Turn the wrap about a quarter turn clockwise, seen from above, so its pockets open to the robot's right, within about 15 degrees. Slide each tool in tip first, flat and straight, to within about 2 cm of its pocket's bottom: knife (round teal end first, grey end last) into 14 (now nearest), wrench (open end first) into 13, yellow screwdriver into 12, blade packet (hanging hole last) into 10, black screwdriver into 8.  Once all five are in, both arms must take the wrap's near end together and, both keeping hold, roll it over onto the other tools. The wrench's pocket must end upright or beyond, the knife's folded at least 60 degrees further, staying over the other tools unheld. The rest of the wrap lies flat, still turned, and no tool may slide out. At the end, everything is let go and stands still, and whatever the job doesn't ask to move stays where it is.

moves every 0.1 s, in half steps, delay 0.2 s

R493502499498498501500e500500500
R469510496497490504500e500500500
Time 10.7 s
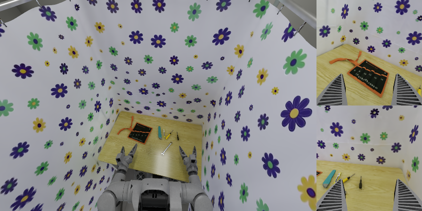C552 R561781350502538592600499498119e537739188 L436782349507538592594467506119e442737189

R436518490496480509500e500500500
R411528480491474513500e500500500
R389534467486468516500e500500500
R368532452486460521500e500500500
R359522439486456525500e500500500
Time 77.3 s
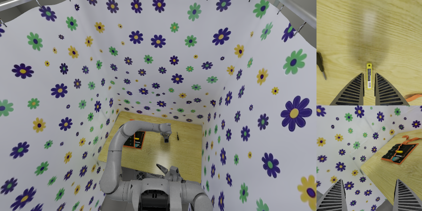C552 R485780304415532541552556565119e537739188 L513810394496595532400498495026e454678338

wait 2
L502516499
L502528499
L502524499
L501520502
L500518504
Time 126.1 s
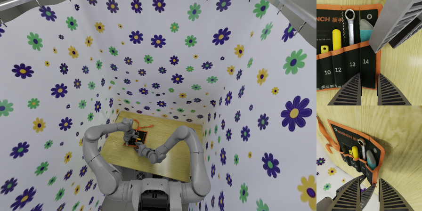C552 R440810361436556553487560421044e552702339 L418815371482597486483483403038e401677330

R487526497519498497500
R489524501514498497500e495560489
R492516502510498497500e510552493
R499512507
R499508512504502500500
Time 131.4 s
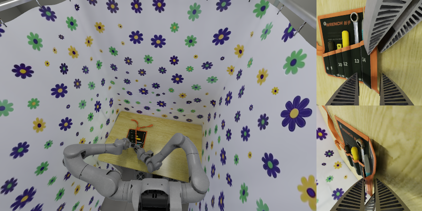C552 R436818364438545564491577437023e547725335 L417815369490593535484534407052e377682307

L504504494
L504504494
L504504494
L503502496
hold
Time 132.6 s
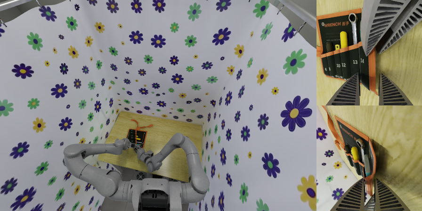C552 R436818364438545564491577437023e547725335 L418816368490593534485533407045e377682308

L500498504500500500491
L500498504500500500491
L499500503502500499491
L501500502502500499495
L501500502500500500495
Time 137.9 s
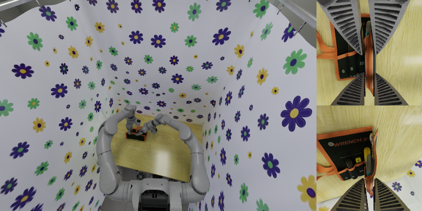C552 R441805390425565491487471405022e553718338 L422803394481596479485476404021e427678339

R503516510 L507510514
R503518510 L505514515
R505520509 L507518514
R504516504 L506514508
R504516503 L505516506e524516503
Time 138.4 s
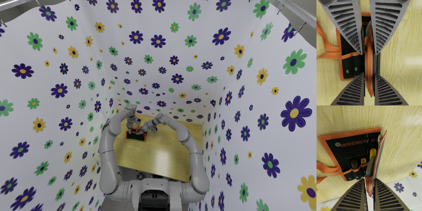C552 R441807394425565491488472405022e549721337 L423805397481596479486476404022e432681341

R504518503 L506518508e527520504
R505518509499500498509 L507516514501502502509
R504518504499500498495 L506516508500500500495
R501514506499500498495 L504512503499500498495
R503512505499500498495 L504510503499500498495
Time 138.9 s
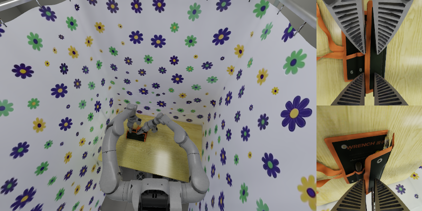C552 R442810395425565490488471405020e545725335 L423808400481596479486476404020e436685342

R502510504502502499495e494508496 L503508501500500500495
R501508502502502499509 L504506498500500500495
R502508499e500500500 L504504498500500500495
R502506499 L505504497499500498509
R502506499 L505504497
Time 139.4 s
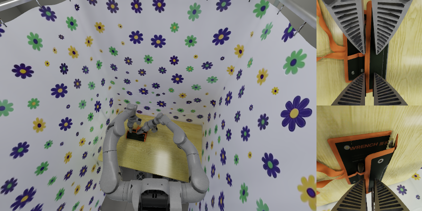C552 R442811396425565491488472405019e543728334 L423809401481596479485476404017e437687342

R502506499 L504504498e509504500
R502506499 L505504497
R502504499 L505502497
R502504499 L504502496
R502504499 L504504496
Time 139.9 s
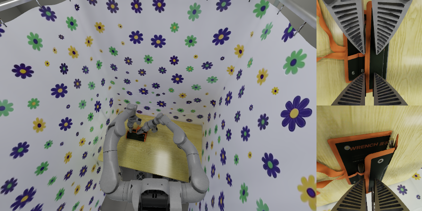C552 R442811396425565491487472405019e543728334 L423809401481596479485476404017e438688342

R502504499 L505504497
R502504499 L504502498
R502504499 L503502496
R502504499 L504502496
R508480498499500498527e519478511 L498478496500500500529
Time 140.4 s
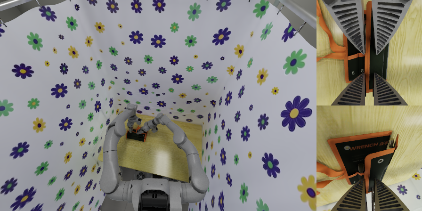C552 R442811396425565491487472405019e544727334 L423809401481596479485476404017e438687342

R514456497499500498527e540456518 L494454496500500500529
R522436507500502500515 L487438502500498500516
R522430512 L487434500
R517444512 L491448500
R512458510 L494462501
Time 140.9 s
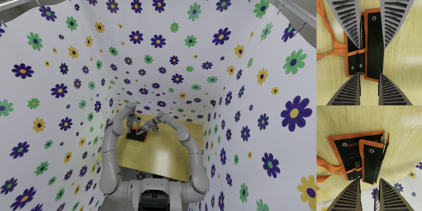C552 R444803394426566489488471405045e550721337 L422801401481596479485476404045e437682341

R505476509 L496482497
R502488508 L498494496
R500494504
R498494505
R498494505
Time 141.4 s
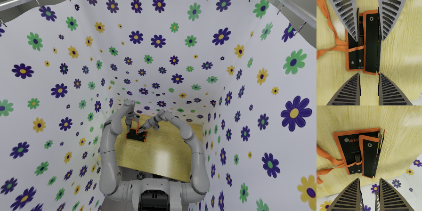C552 R446797395426566490488472405045e554716338 L421794401481596479485476404045e435678340

R498494505
R499494503
R499496503
hold
hold
hold
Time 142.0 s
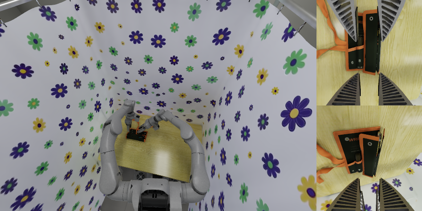C552 R446797395425566490487471405045e554716338 L420794401481596479485476404045e435678340

hold
hold
hold
hold
hold
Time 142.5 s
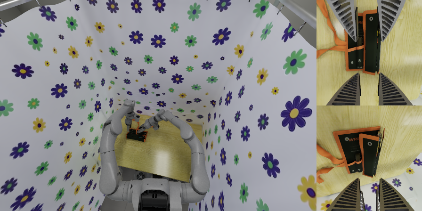C552 R446797395425566490487471405045e554716338 L421794401481596479485476404045e435677340

hold
hold
hold
hold
hold
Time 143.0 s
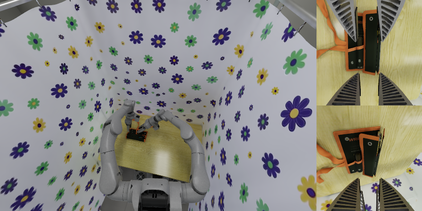C552 R446797396425566490487471405045e554716338 L421794400481596479485476404045e435677340

done
